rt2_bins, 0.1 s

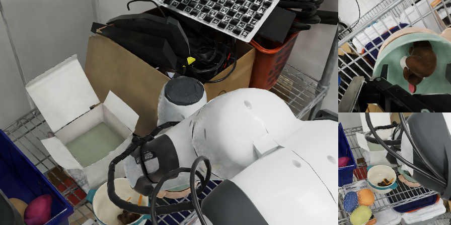R 654 -202 74, 17 -10 -98, 48 87 -1, 83. Camera 169 237 1030, 49 -43 -76, -66 -76 0

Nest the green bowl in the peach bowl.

0 128 128 128 128 128 128 7
